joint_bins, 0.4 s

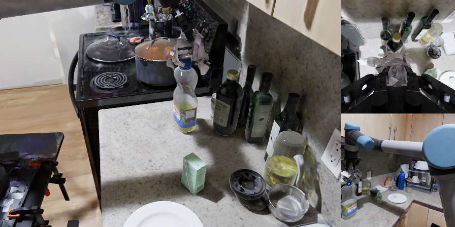R joints -173 -71 66 -111 -102 5, 711 171 376, 44 -15 -88, -4 -99 15, 28. Camera 578 -691 719, 7 80 -60, 100 -9 0

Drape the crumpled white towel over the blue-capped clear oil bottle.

128 128 128 128 128 128 0
